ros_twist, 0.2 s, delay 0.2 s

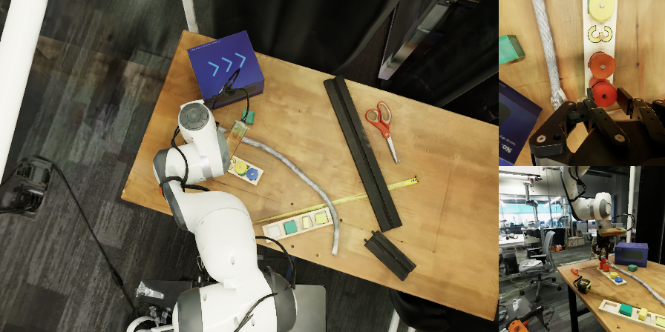R 608 130 80, 1 0 -100, -90 43 -1, 36. Camera 332 -14 1374, 17 1 -99, 6 -100 0

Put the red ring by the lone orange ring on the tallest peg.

twist: {linear: {x: 0.000, y: 0.000, z: 0.000}, angular: {x: -0.03, y: 0.03, z: 0.03}}
gripper: {position: 0.020}
